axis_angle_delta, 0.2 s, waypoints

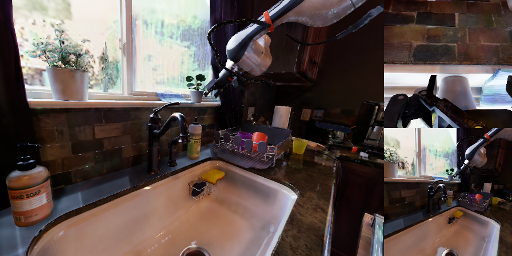R 724 -22 317, 68 10 -73, -15 99 0, 88. Camera 131 565 315, 76 -62 -21, -62 -78 6

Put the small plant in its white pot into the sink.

position: 0.8 -0.1 1.0; rotation: 0.23 -0.97 -0.11 1.5
